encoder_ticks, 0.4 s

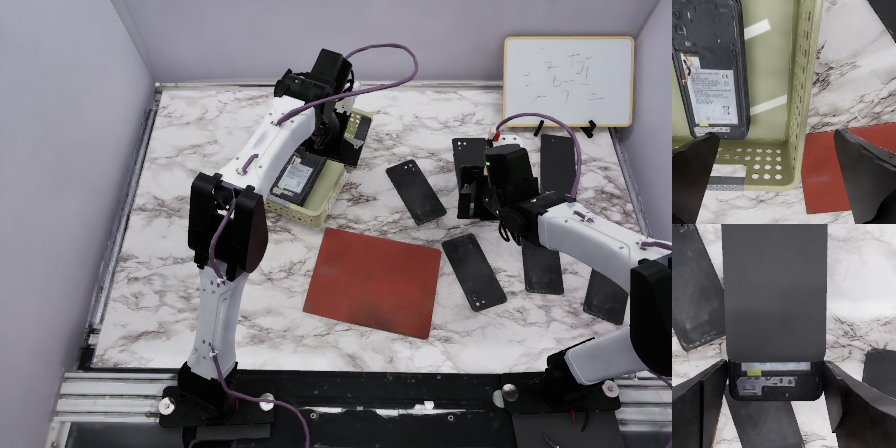R joints 19 83 46 -8 14 15, 354 -211 93, 72 0 -70, -2 -100 -2, 76. L joints -26 127 121 -60 0 -3, 447 93 134, 37 -16 -92, -38 -92 1, 92. Camera -155 76 940, 49 0 -87, -3 -100 -2
2268,2998,2574,1961,2209,2217,76,1754,3493,3423,1363,2051,2008,92

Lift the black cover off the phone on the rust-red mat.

2426,2945,2534,1869,2344,2384,62,1710,3449,3375,1367,2020,1942,92
